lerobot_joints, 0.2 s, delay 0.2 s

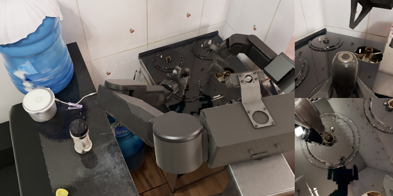R joints -49 26 41 -61 -49 53 61, 545 -138 142, 19 52 -83, 94 -34 1, 99. L joints 63 -22 -112 72 75 6 29, 524 -23 113, 58 -80 -13, -81 -58 -1, 25. Camera -345 353 1148, 60 -13 -79, -22 -97 -1
{"right_j1.pos": -49.0, "right_j2.pos": 26.2, "right_j3.pos": 41.1, "right_j4.pos": -61.4, "right_j5.pos": -48.7, "right_j6.pos": 52.5, "right_j7.pos": 60.7, "right_grip.pos": 99, "left_j1.pos": 62.5, "left_j2.pos": -21.8, "left_j3.pos": -111.9, "left_j4.pos": 72.0, "left_j5.pos": 75.4, "left_j6.pos": 6.2, "left_j7.pos": 29.3, "left_grip.pos": 25}

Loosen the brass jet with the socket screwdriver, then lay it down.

{"right_j1.pos": -49.0, "right_j2.pos": 26.2, "right_j3.pos": 41.1, "right_j4.pos": -61.4, "right_j5.pos": -48.7, "right_j6.pos": 52.5, "right_j7.pos": 60.7, "right_grip.pos": 99, "left_j1.pos": 62.4, "left_j2.pos": -21.5, "left_j3.pos": -112.1, "left_j4.pos": 71.3, "left_j5.pos": 75.4, "left_j6.pos": 5.6, "left_j7.pos": 29.3, "left_grip.pos": 0}
